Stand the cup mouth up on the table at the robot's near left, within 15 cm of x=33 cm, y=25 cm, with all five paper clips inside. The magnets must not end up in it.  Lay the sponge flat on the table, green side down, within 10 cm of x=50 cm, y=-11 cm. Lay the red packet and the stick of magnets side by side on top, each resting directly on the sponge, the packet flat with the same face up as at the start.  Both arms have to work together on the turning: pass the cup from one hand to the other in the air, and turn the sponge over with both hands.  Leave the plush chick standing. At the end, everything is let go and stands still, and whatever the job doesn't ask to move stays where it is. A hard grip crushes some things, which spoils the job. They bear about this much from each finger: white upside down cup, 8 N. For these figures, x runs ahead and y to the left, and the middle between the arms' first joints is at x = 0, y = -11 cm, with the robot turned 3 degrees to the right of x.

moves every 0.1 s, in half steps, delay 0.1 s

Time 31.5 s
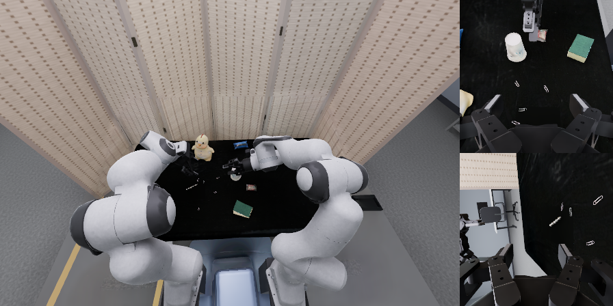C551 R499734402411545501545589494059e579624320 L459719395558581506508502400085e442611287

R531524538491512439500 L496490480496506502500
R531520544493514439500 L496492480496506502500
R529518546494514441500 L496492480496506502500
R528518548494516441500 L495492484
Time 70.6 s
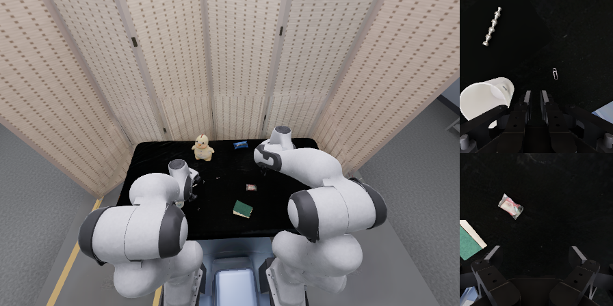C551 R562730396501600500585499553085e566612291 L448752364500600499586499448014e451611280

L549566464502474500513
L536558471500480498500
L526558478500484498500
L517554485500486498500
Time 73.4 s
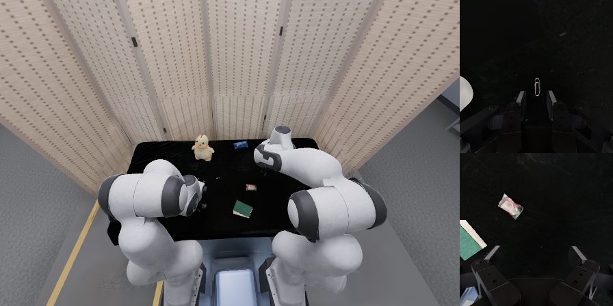C551 R562730396501600500585499553085e566612291 L455774359500600500594500467028e447615304

L509516511500496500500
L509518509
L510518505
L510516503
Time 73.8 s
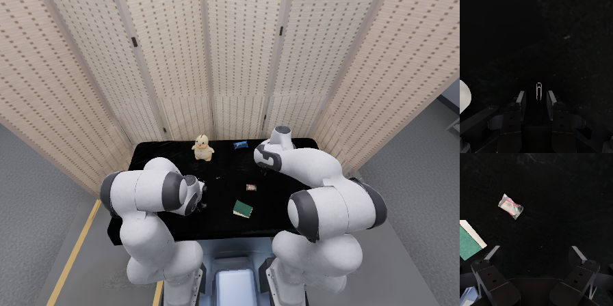C551 R562730396501600500585499553085e566612291 L455776360500600500595500469028e446616307

L508514503
L508514503
L508514505
L508514505
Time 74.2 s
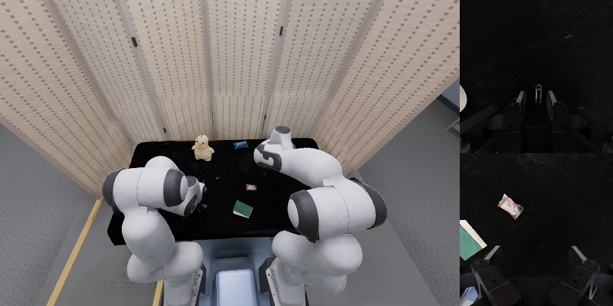C551 R562730396501600500585499553085e566612291 L456778360500600500595500469028e445618310

L500500500
hold
L500498500
L500496498
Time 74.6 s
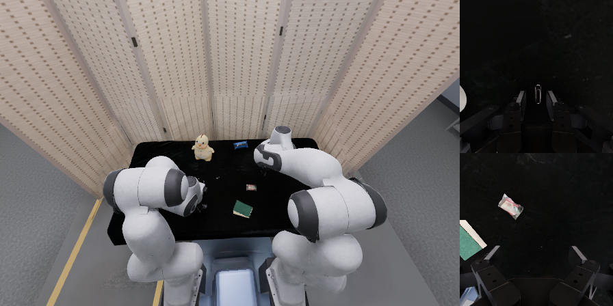C551 R562730396501600500585499553085e566612291 L456778360500600500595500469028e446618310

L500494498
L502494498
L502496496
L504500496
L504500496500502500472
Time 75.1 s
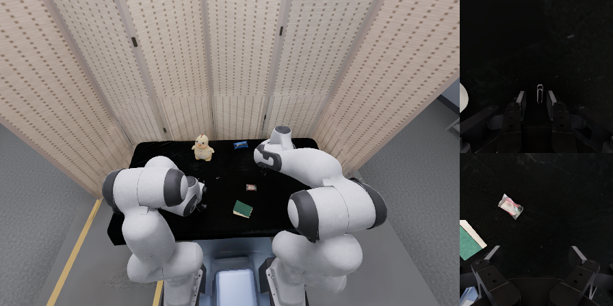C551 R562730396501600500585499553085e566612291 L455778360500600500595500469028e445618310

L504500496500502500472
L504500498500502500474
L498496498500500500483
L496496498500500500492
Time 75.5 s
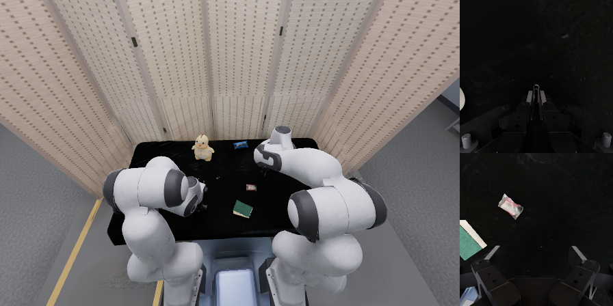C551 R562730396501600500585499553085e566612291 L456778359500600501595500468007e446618310

L498496498500500500493
L500496498500500500493
L500496496500500500493
L500496496
L500496496
L500496496
L500496496
L500496496
L500496496
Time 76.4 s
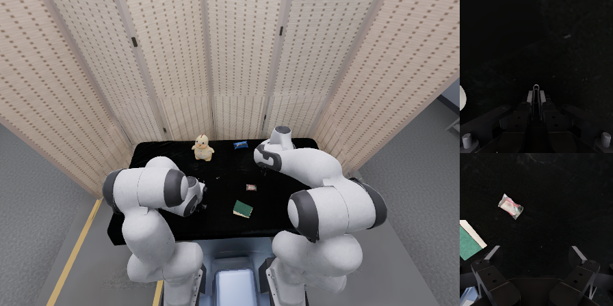C551 R562730396501600500585499553085e566612291 L456778360500600501595500469007e446618310

L502496496
L502496496
L500496498
L500496500
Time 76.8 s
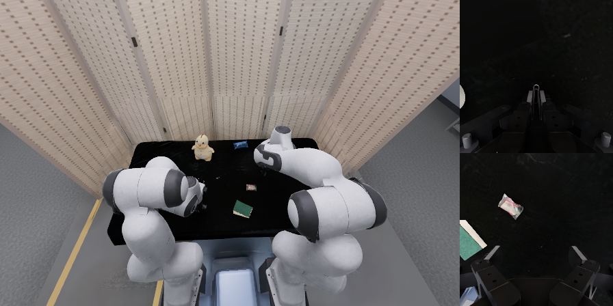C551 R562730396501600500585499553085e566612291 L456778359500600501595500470007e446617310

L500496502
hold
hold
hold
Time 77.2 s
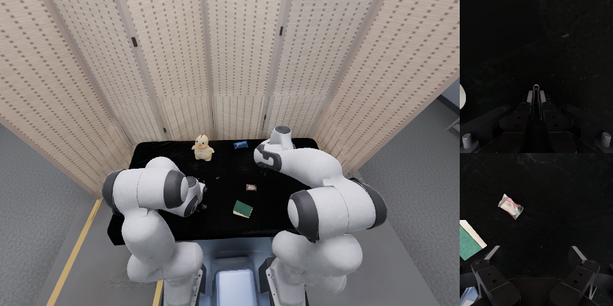C551 R562730396501600500585499553085e566612291 L456777359500600501595500469007e446617309

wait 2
L498478500
L498456500
L490420501
L480390502500500502493
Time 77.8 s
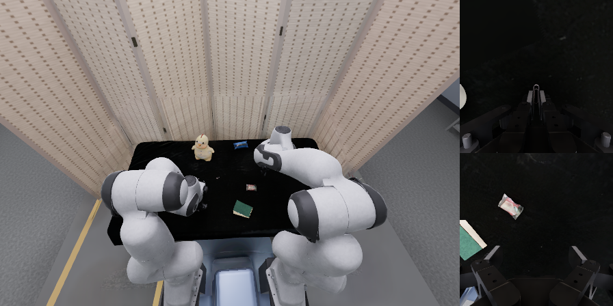C551 R562730396501600500585499553085e566612291 L457775360501600500595499470007e447616305

L463370509500500504493
L449362514
L428374523502498504493
L411388531
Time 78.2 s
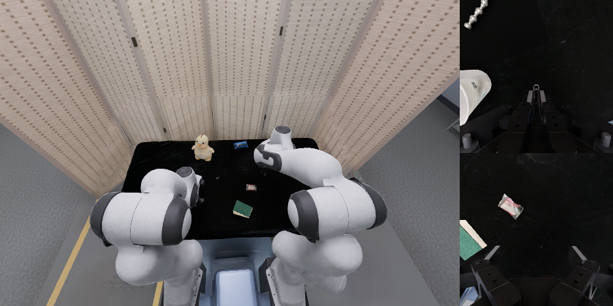C551 R562730396501600500585499553085e566612291 L452759361500600499595499470007e452611285

L401422537
L403452539498496500493
L413474536
L438490527
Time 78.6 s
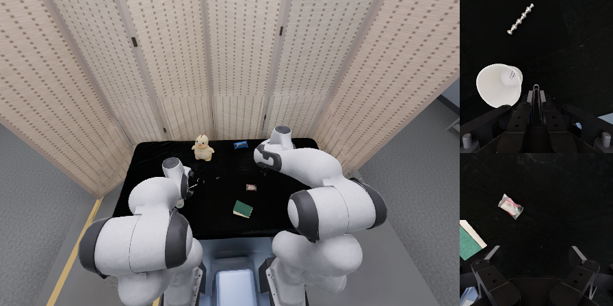C551 R562730396501600500585499553085e566612291 L439746366500600502596500472007e453611274

L452508524
L460524523
L462530523
L464532523
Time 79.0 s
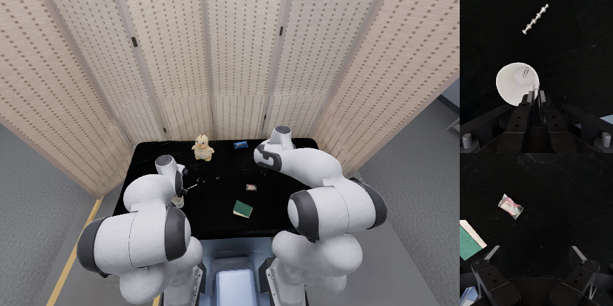C551 R562730396501600500585499553085e566612291 L433746367500600501596500473007e452611276

L466530528
L468528528
L470526526
L470524526
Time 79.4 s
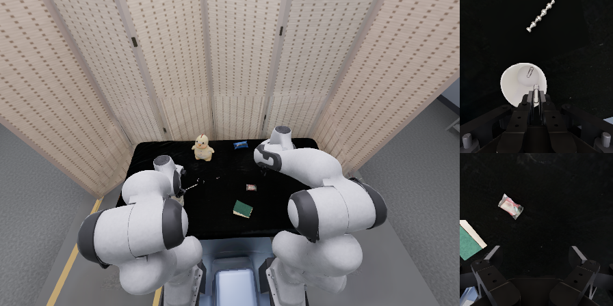C551 R562730396501600500585499553085e566612291 L430748368501600499596499473007e450611281

L470524524
L472520524
L476518522
L480514521
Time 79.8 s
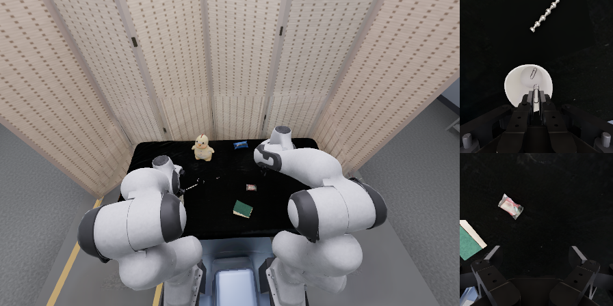C551 R562730396501600500585499553085e566612291 L429750369501600499596499473007e449611284

L483512519
L483510519
L483510519
L485510515
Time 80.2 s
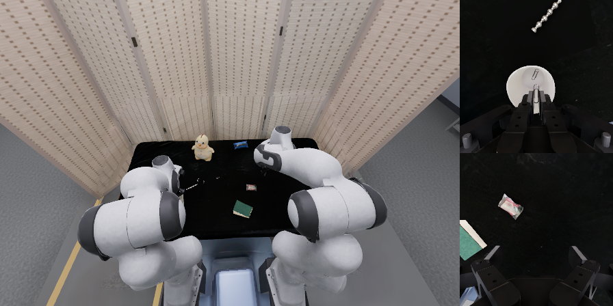C551 R562730396501600500585499553085e566612291 L428751370500600499596500472007e448611285

L491508511
L498506506
hold
hold
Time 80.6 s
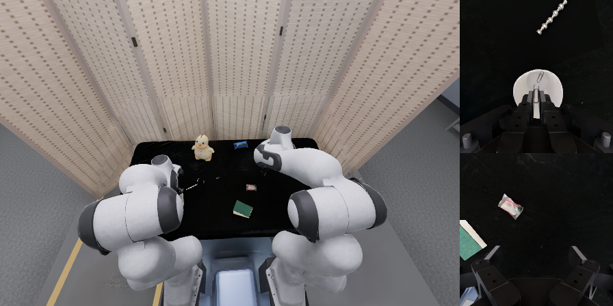C551 R562730396501600500585499553085e566612291 L426752371500600499596500471007e446611288

L504496498
L504496498
L504496498
L504496498
L504496498
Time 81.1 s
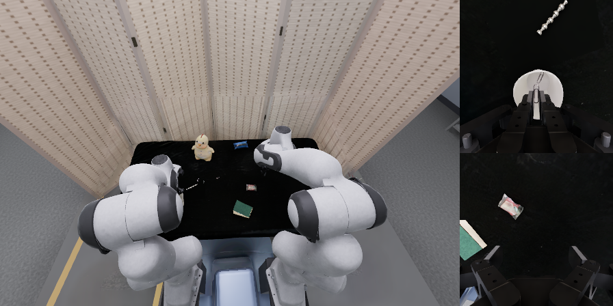C551 R562730396501600500585499553085e566612291 L426752372500600499596500472007e446611288

L502496498
L502496498
L500496498
L500496498
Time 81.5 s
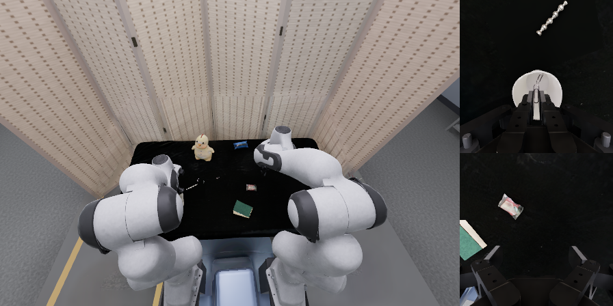C551 R562730396501600500585499553085e566612291 L426752372500600499596500472007e446611288

L500498496
L500498496
L500500494
L500500494
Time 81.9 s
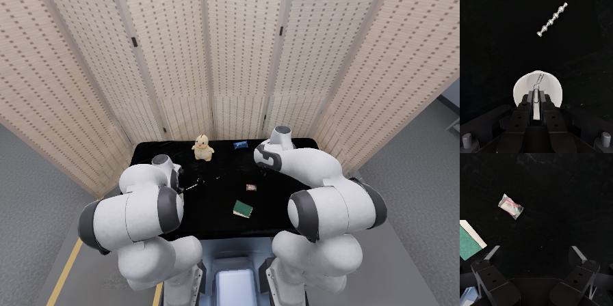C551 R562730396501600500585499553085e566612291 L426752372500600500596500472007e446611288

L500502494
L500502496
hold
hold
hold
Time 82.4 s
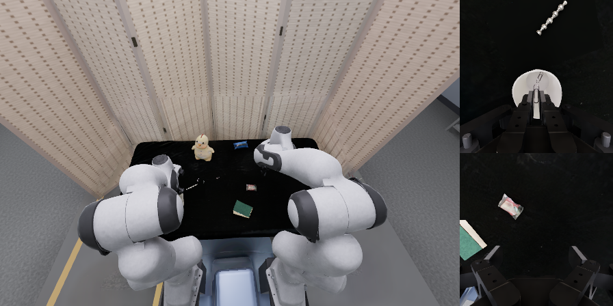C551 R562730396501600500585499553085e566612291 L426752371500600499596500472007e446611288

hold
L500514500
L500530502
L500542502
L500552506
L499556508
L499556508
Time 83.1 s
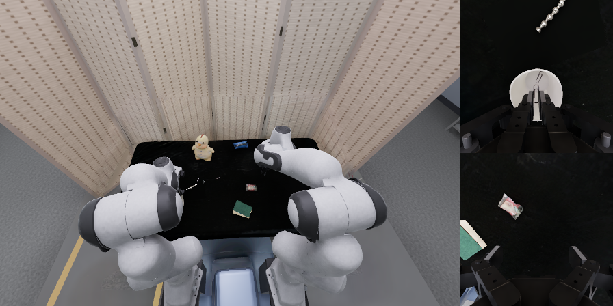C551 R562730396501600500585499553085e566612291 L426755370499600499596501472007e445612290

L497544510
L495532510
L493522510500496498514
L493514512500496498507
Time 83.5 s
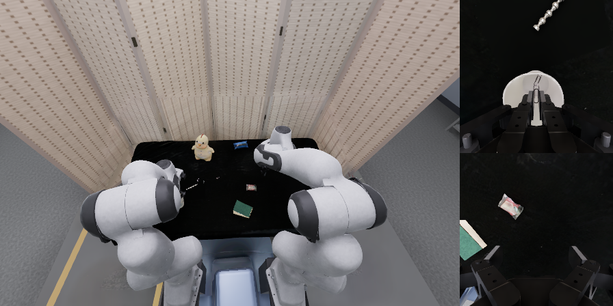C551 R562730396501600500585499553085e566612291 L427760370499600499596500471007e443613295

L493512512500498498506
L493510512
L493484510
L495454508
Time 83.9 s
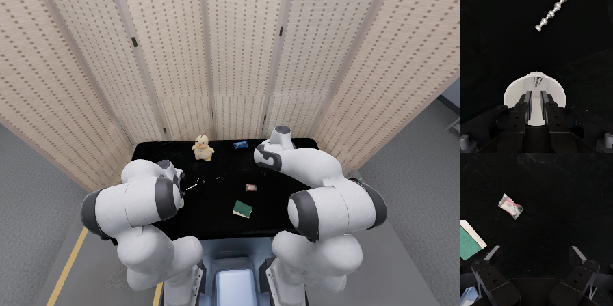C551 R562730396501600500585499553085e566612291 L426761371500600499596500473013e443613296

L512434527
L529420542500500498500
L548442558
L563472565498498498500
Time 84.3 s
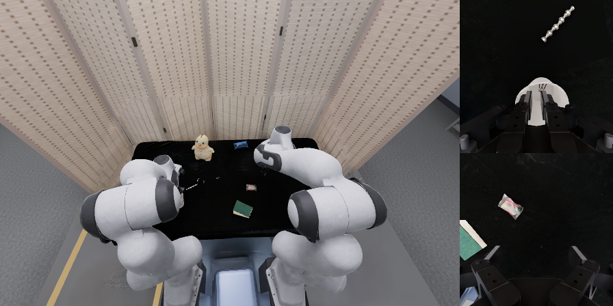C551 R562730396501600500585499553085e566612291 L426755377499600501596501473013e444613295

L571502567496496498500
L557514546494496496500
L552526550492498497500
L548530558494498498500
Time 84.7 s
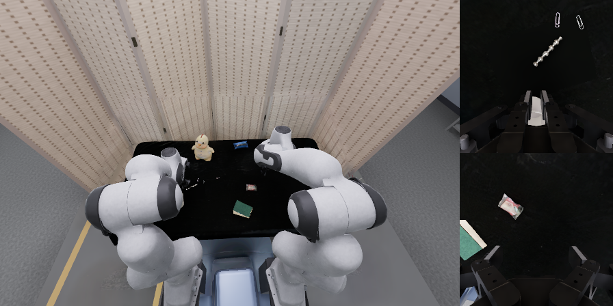C551 R562730396501600500585499553085e566612291 L433753386499600502597501474013e444614299

L553532570
L546524556
L548532558496498498515
L550538562496498498515
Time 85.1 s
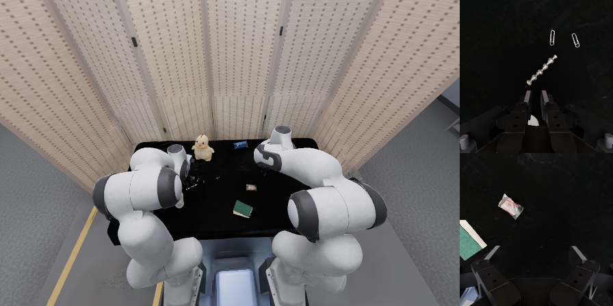C551 R562730396501600500585499553085e566612291 L438758394500600501597500475014e442617308

L549540566498498500513
L544534555
L537536547
L529534538
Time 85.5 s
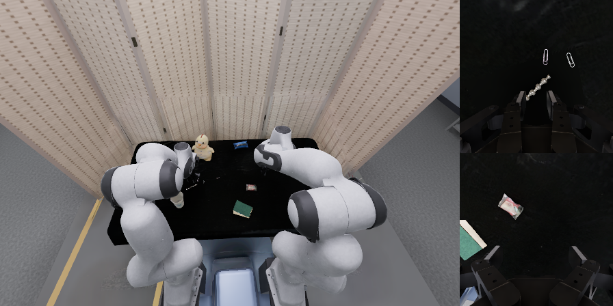C551 R562730396501600500585499553085e566612291 L443763401500600500597500476028e440621316

L522532534
L520526530
L518520527
L516514523
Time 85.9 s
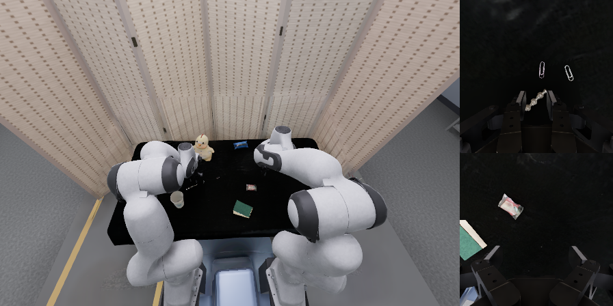C551 R562730396501600500585499553085e566612291 L447769406501600500597499477028e440625323

L514512521500498500500
L515510519
L515508517
L515508517
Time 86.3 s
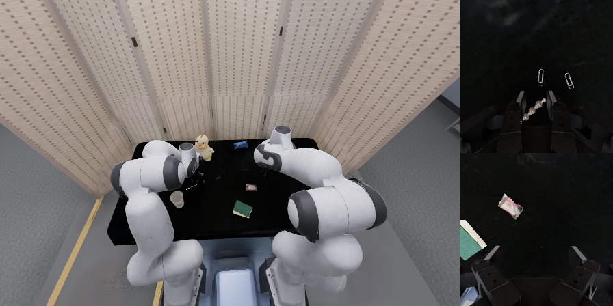C551 R562730396501600500585499553085e566612291 L448772408501600499597499478028e439628327

L513504515
L511498511
L509494509
L508492507
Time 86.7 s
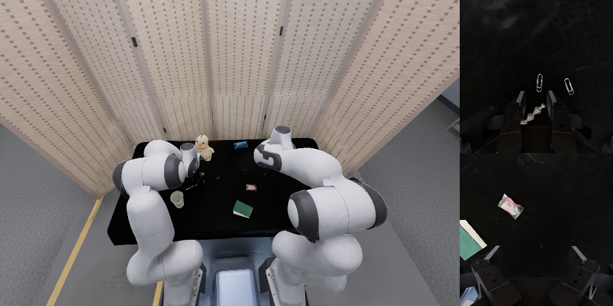C551 R562730396501600500585499553085e566612291 L448774409501600499598499478028e439629328

L508492507
L508492505
L508492505
L506494500
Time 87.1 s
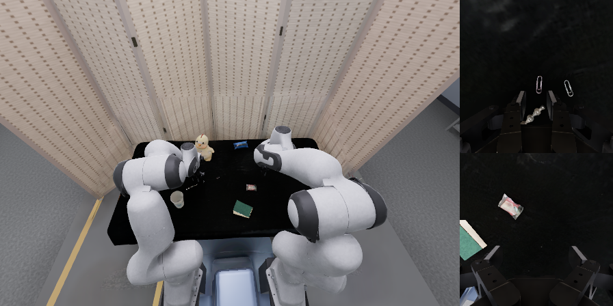C551 R562730396501600500585499553085e566612291 L449773410501600499597499478028e440629329

L502494498
L498496498
L496496498
L496496498
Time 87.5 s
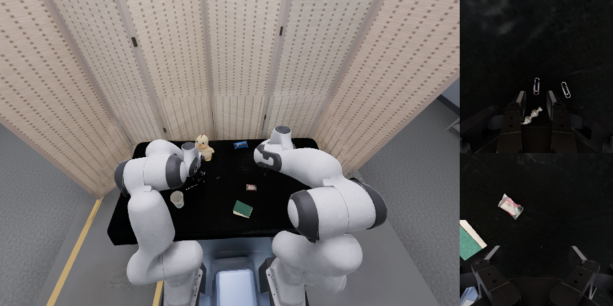C551 R562730396501600500585499553085e566612291 L450773410501600500597499478028e440629329

L498496498
L500496496
L500496496
L500496496
L500496496
L500498496
L500498494
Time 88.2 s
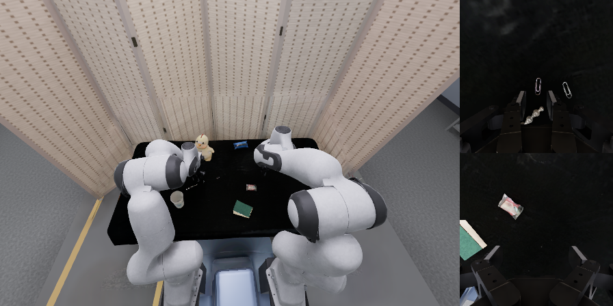C551 R562730396501600500585499553085e566612291 L449773411501600500597499478028e440629329

L500500494
L500500494
L500500494
L500500496
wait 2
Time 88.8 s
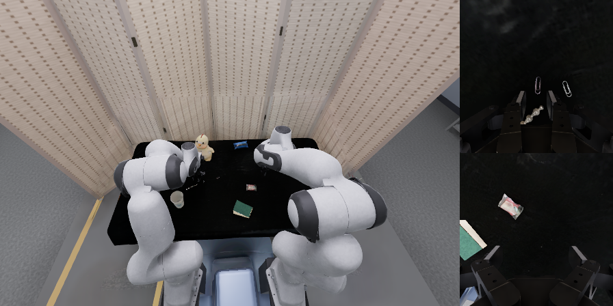C551 R562730396501600500585499553085e566612291 L449773410500600500597499478028e440629328

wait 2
L502504504500502500500
L503508508500504500500
L505510512500506500500
L507514517500508500500
L506518521500508500500
L506520523500508500500
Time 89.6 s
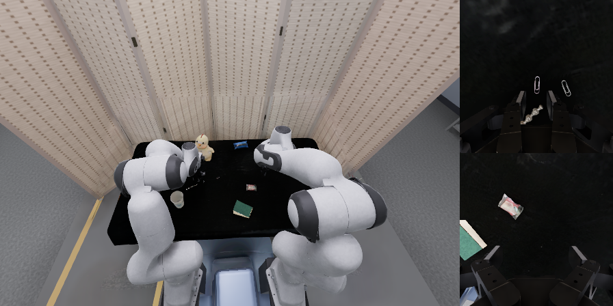C551 R562730396501600500585499553085e566612291 L450773410500600500597500476028e441629328

L504526524500508498500
L502532524500506498500
L502534524500506498500
L500534524500506498500
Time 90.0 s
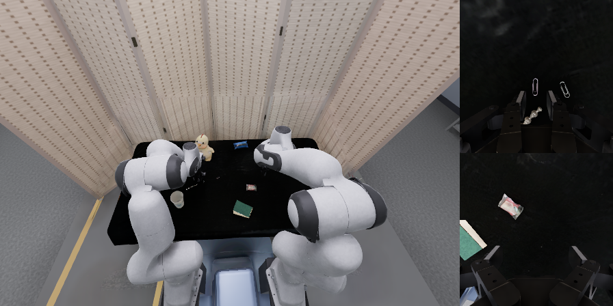C551 R562730396501600500585499553085e566612291 L450774410500600499597500474028e441630329

L500534524
L500534524
L498534524
L498534524
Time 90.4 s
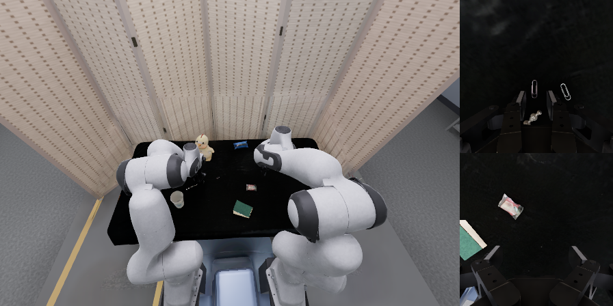C551 R562730396501600500585499553085e566612291 L451776410500600498597500474028e440631331

L498534524
L498534526504504498500
L498534526506504498500
L498534526506504498500
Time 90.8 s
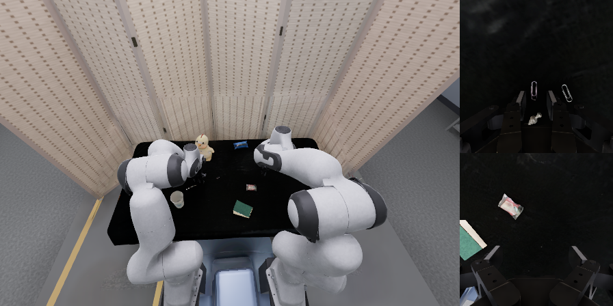C551 R562730396501600500585499553085e566612291 L451778410500600497596500474028e440632332

L498536526506504498500
L500500500500500500500
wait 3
L498502500
L498504500
L500504500500500500472
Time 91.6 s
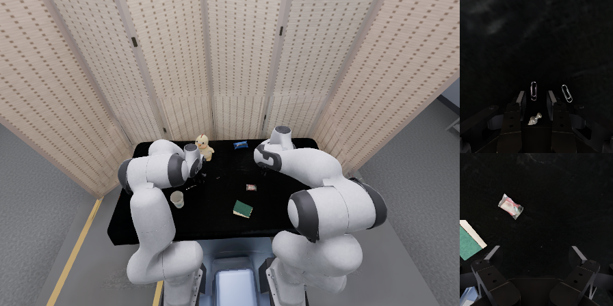C551 R562730396501600500585499553085e566612291 L451778410499600497596500473028e441632332

L500506500500500500472
L500506500500500498475
L498506500500498498483
L496506500500498498492
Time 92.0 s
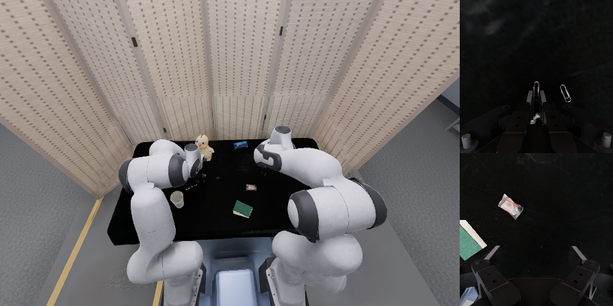C551 R562730396501600500585499553085e566612291 L451778410499600498596500473007e441632332

L496506500500498498493
L498506500500500498493
L500506500500500498493
L500506500
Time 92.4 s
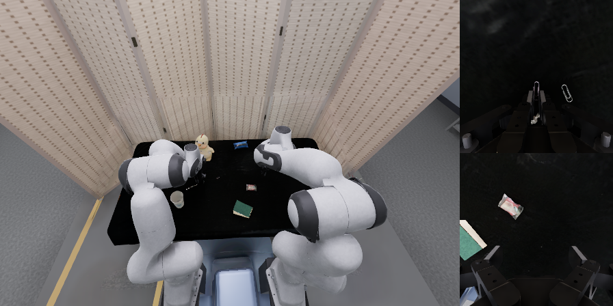C551 R562730396501600500585499553085e566612291 L451778410499600497596500474007e441632332

L500506500
L500506500
L498480498500498500493
L494456494
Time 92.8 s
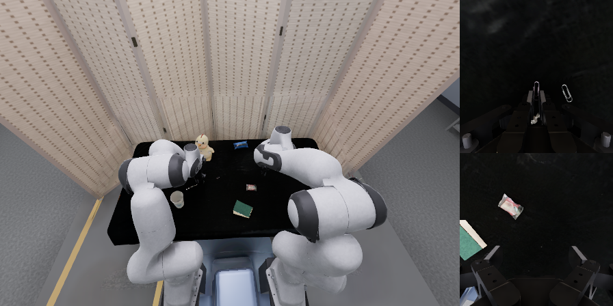C551 R562730396501600500585499553085e566612291 L451778410500600497597500474007e441632331

L482420471502492500493
L468386449502488500493
L452370422502486500493
L441368399502486500493
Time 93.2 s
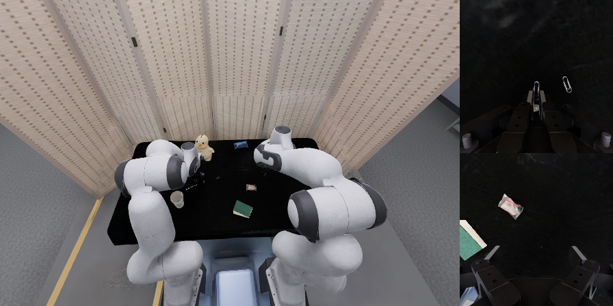C551 R562730396501600500585499553085e566612291 L448771408500600498598499479007e441627326

L437378383502488502493
L437388373502488502493
L445410380502488502493
L450428390502490502493
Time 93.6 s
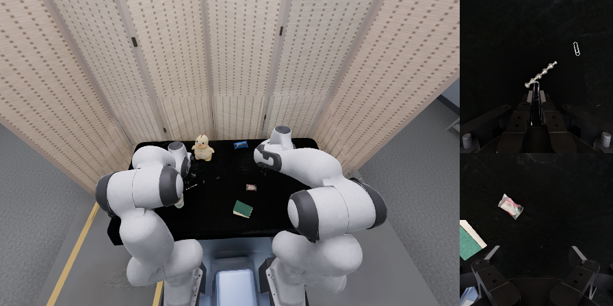C551 R562730396501600500585499553085e566612291 L438755394501600499599499486007e443617307

L455446404502490502493
L467460427500494502493
L474482442500494500493
L479496454
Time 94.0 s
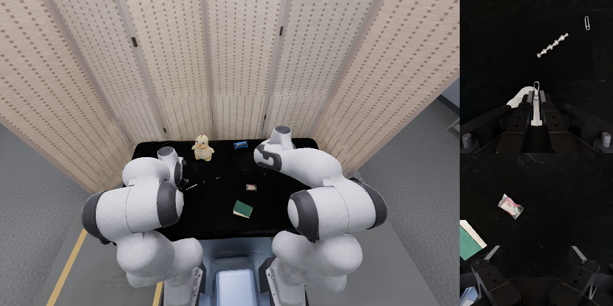C551 R562730396501600500585499553085e566612291 L431749381501600500600499491007e445612292

L483506463500496500493
L482508473
L483506481504496502493
L485504487506498502493
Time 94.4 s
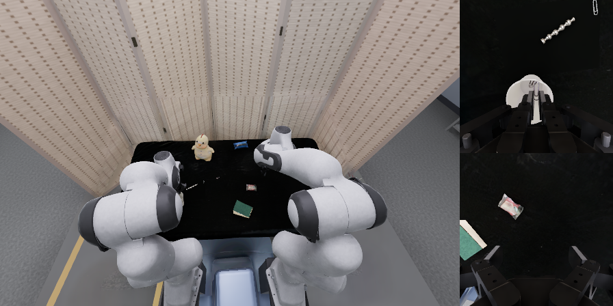C551 R562730396501600500585499553085e566612291 L429751374501600498600498494007e445612289

L487502491506498502493
L489500491
L486500493
L486498493504498502493
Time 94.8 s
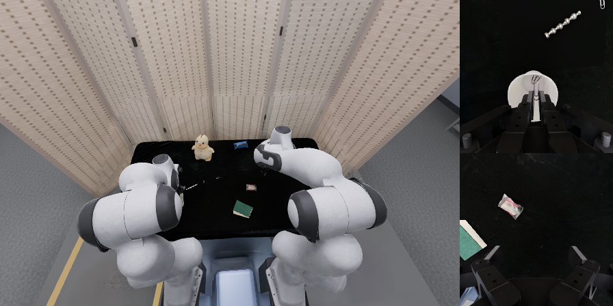C551 R562730396501600500585499553085e566612291 L427753372501600498600499495007e445612289

L490496497
L492492501
L494490506
L495490508
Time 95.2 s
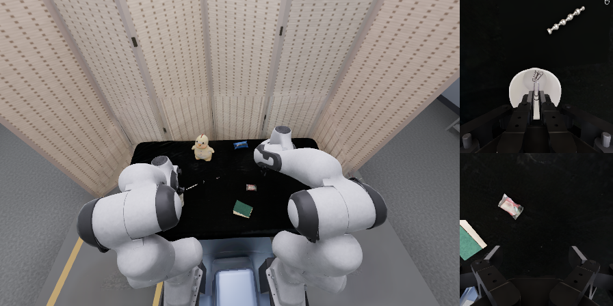C551 R562730396501600500585499553085e566612291 L426754370501600498600499496007e445612289

L495490508
L495490508
L496490506
L496494502
L498496500
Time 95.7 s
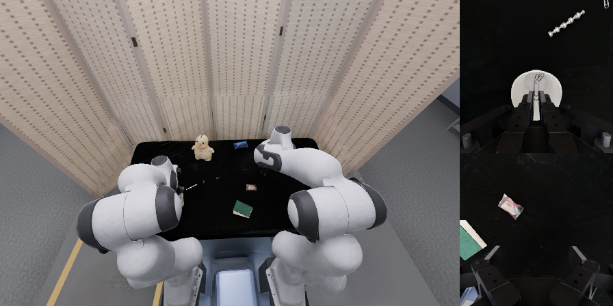C551 R562730396501600500585499553085e566612291 L426753371501600500600499496007e445611289

hold
hold
hold
hold
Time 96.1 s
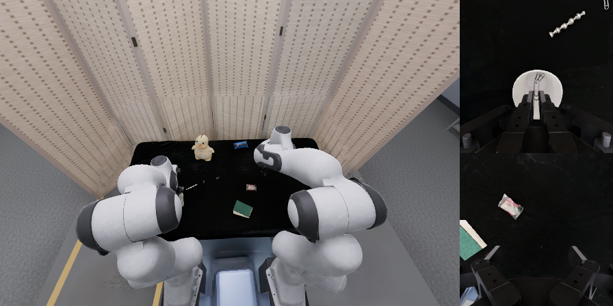C551 R562730396501600500585499553085e566612291 L426753371501600500600499497007e445611288

hold
hold
hold
L500516504
L500532506
